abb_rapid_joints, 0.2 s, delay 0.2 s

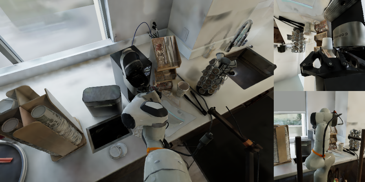R joints 2 -7 -33 -124 -92 158 100, 569 -368 306, 52 -72 -46, 81 59 0, 50. Camera 197 -61 958, 51 -27 -82, -47 -89 0
MoveAbsJ [2.3,-6.7,-33.4,-124.2,-92.4,158.1,99.6], vmax, fine, tool0;
g_MoveTo 49.9;

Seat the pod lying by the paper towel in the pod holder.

MoveAbsJ [5.2,-2.9,-28.1,-117.7,-111.6,151.0,119.2], vmax, fine, tool0;
g_MoveTo 38.0;
